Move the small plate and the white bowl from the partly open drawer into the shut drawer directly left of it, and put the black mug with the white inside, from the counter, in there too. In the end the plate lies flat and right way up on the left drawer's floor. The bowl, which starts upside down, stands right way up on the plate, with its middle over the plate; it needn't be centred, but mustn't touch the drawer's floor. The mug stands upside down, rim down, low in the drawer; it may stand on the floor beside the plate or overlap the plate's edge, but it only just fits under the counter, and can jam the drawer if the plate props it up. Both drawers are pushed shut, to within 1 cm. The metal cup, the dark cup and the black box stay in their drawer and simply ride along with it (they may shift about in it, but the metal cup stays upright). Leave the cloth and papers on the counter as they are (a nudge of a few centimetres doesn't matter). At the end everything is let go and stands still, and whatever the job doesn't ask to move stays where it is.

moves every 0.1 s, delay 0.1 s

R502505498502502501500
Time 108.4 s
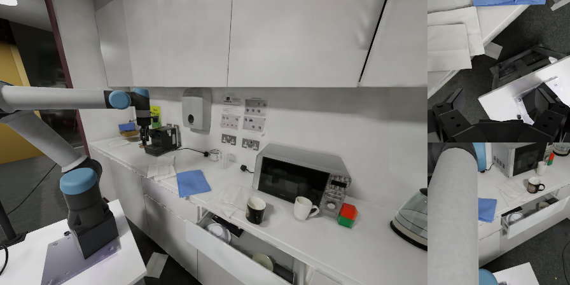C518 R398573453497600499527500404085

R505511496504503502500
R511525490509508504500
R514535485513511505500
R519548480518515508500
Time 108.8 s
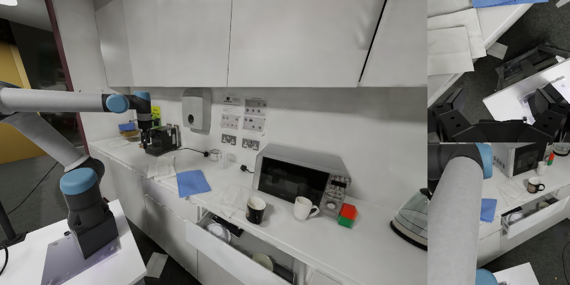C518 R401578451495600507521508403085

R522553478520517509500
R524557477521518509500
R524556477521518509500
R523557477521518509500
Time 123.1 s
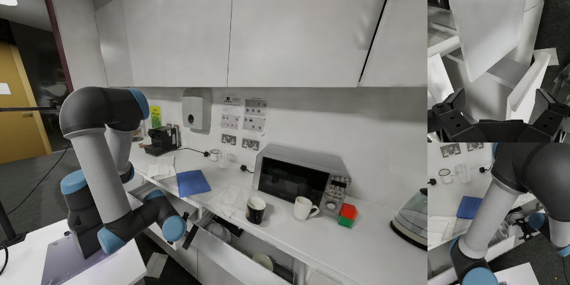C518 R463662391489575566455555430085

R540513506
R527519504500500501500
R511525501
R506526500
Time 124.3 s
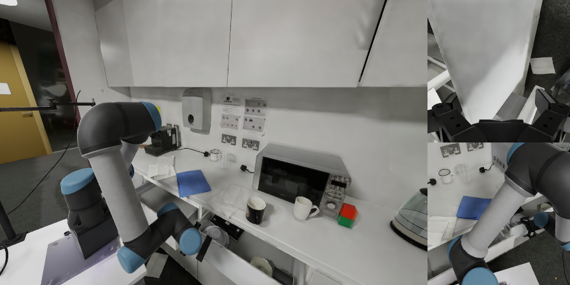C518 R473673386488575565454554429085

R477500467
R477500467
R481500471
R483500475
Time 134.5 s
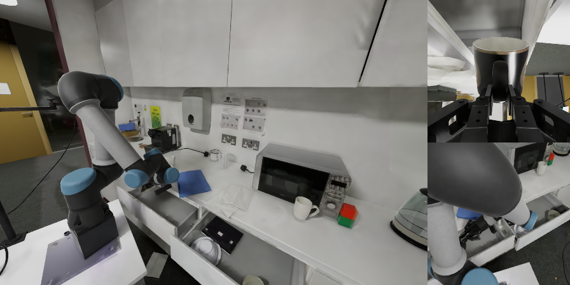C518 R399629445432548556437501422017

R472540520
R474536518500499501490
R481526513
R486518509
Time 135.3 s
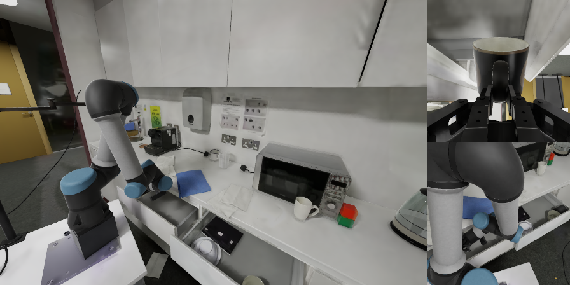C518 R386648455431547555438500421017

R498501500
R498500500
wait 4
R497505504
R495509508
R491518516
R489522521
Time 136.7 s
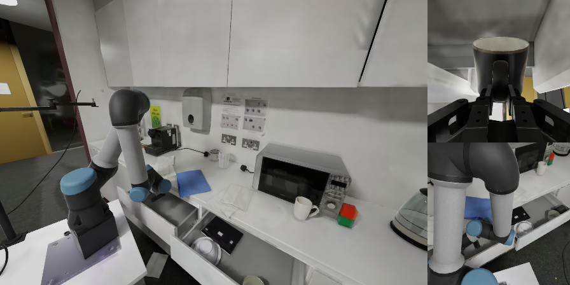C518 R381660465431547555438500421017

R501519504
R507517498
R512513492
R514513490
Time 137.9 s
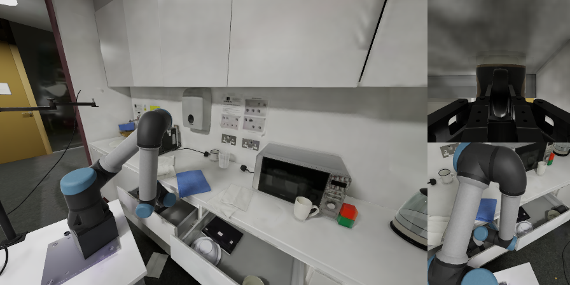C518 R388680461430546555438500422017

R502505499500500500521
R501503499500500500521
R501501499500500500521
R501501499500499499513
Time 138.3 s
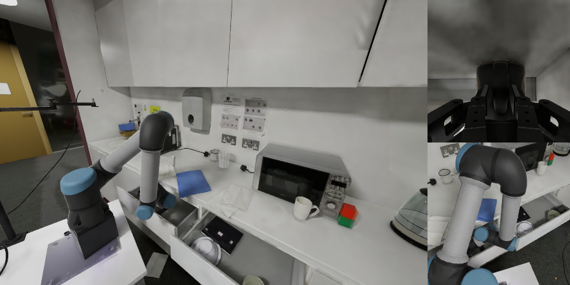C518 R388682461430546555438500422031

hold
hold
hold
hold
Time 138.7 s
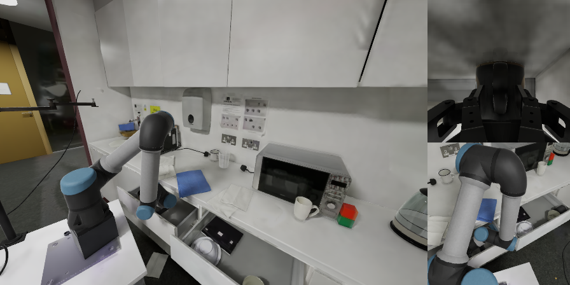C518 R388682461430547554438500421038

R501496500499500499500
R501491499498501498500
R502479496496501496500
R504469493495501494500
R509457487493501491500
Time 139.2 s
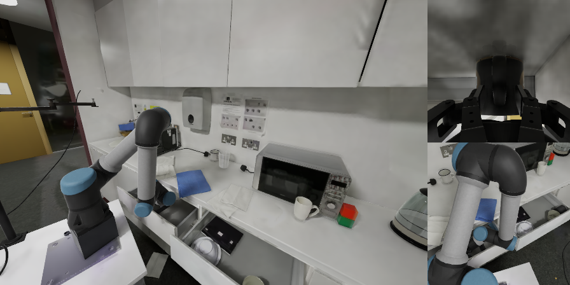C518 R388677460432550553438499422038

R513451482491501489500
R522448474491500489500
R529449468492500490500
R540453461496499494500
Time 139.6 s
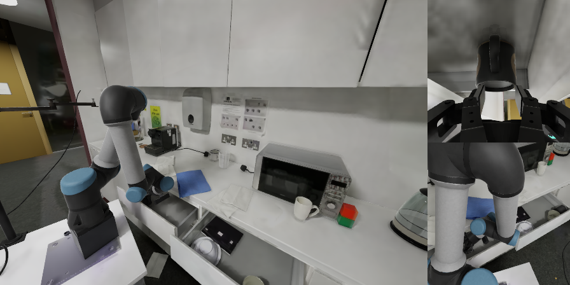C518 R394660453440564548437499422038

R547457457497499496500
R556464453499498499500
R560470452500498499500
R566482451501498500511
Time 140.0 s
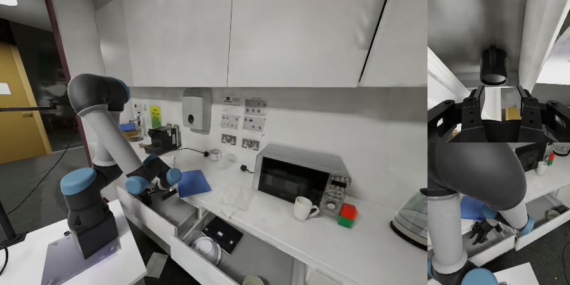C518 R409646439442568545438499421038

R569490451501498500511
R572500450501498502520
R573504449501498502510
R574508449501499502520
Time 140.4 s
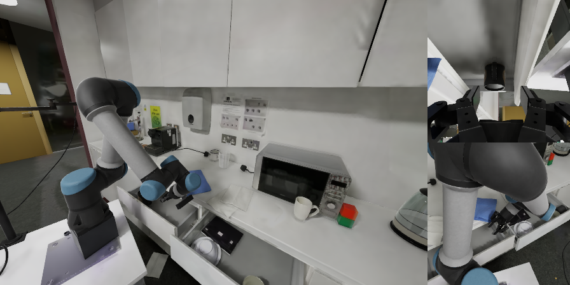C518 R437641419440567544441500419055

R574508450501499502511
R572511452502499502517
R569514454502498503508
R563522458502498503509
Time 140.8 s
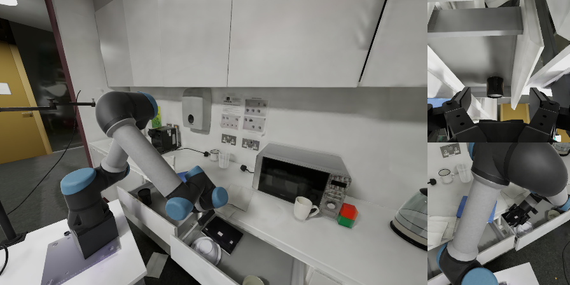C518 R464645401438565544442500419074

R560528461502498504500
R553534466503498504500
R550537468503498505500
R539539475503498504500
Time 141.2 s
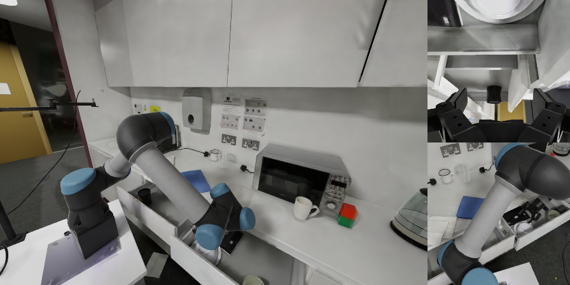C518 R486654387434561544444500417080

R530541480502499503500
R517538488
R510536492
R504526497
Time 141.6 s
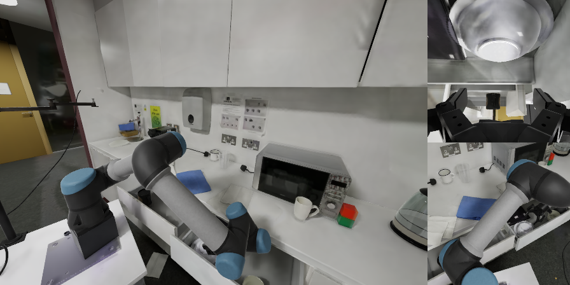C518 R496668380432558545445500416080

R502518498
R500509499
R500505499
R500502500
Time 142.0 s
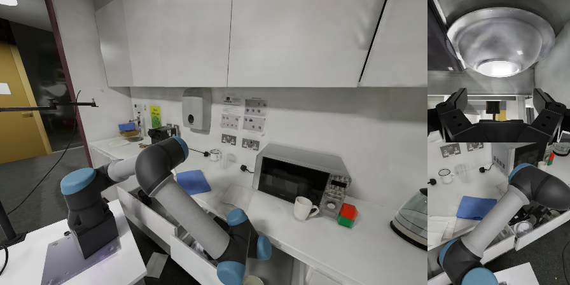C518 R497673379432558545445500416080

hold
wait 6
R498503502
R495506503
R492512506
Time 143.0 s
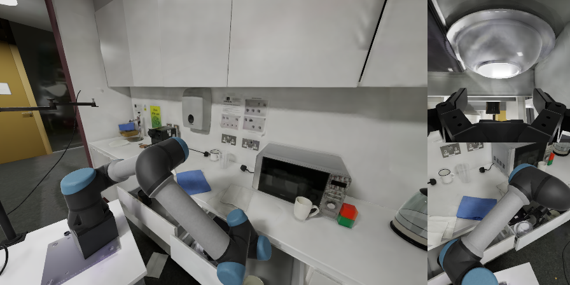C518 R497675379431557545445500416080

R490516508
R492516507
R494514505
R497509503
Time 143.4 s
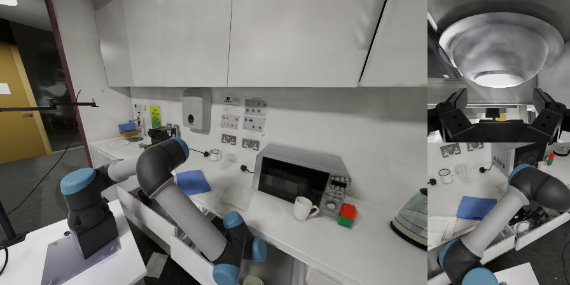C518 R494680381432558545445500416080

R497507503
R498503502
R498502502
R499500502500500501460
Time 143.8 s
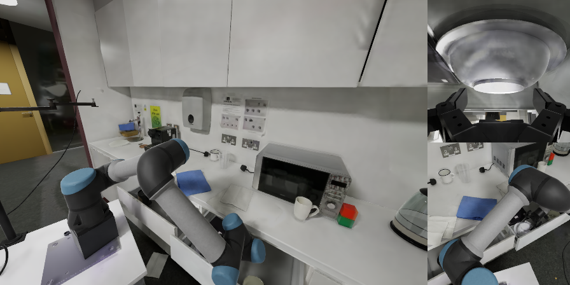C518 R494682382432558545445500416080

R499500502500500501460
R499500502500500500460
R499500501500500500460
R500499501500500500460
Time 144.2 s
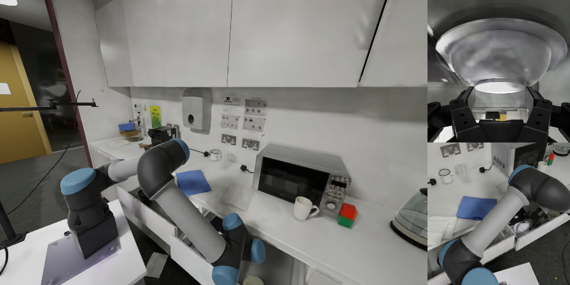C518 R494681382431557545445500416060

R500499501500500500460
R500500500500500500460
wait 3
R500498500
R500496500
R500486499501499500490
R500476499502499499490
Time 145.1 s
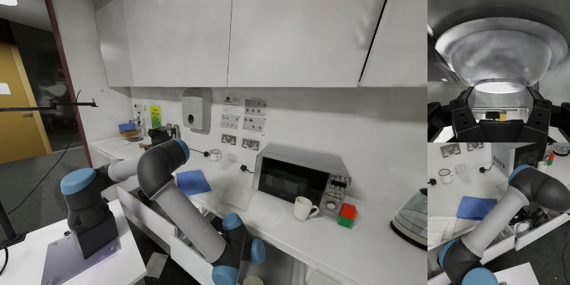C518 R493681382431557545445500416060

R501458498503497497490
R502448498504496496490
R504439497508494493490
R505439497512493491490
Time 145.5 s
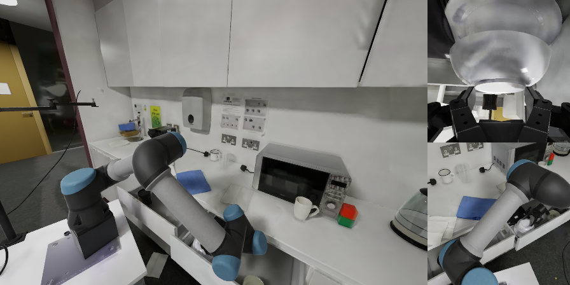C518 R493668381431557545449505414060

R509443496518492486490
R512448497523490483490
R517453497527489479490
R518454497529488478490
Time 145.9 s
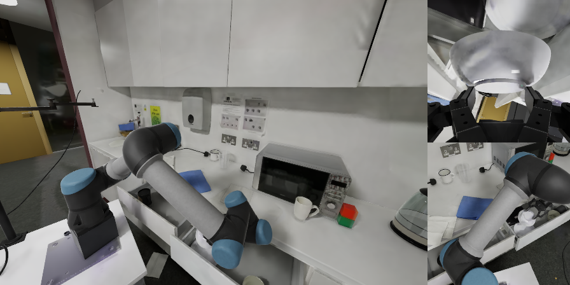C518 R496649381435557551462534414060

R521458497529489476490
R522460498529489475490
R526467499526492472490
R529471500524494470490
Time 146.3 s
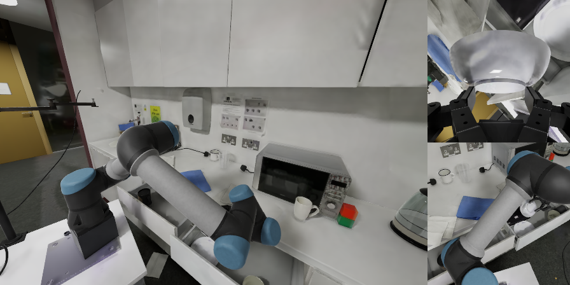C518 R503636380444553563489571430060

R533478501522496468490
R535480502521497466490
R536482502520498465490
R536482502520499465490
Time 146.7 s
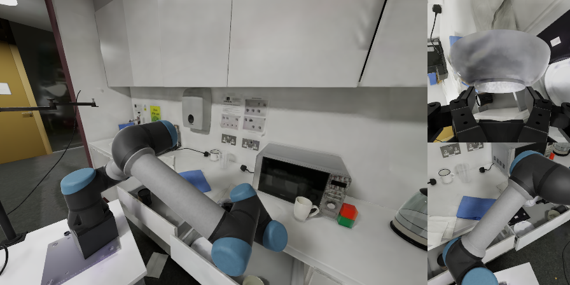C518 R515630381461552576524585454060

R536483502520498466490
R536484503520498466490
R537489504518499466490
R538492506515501465490
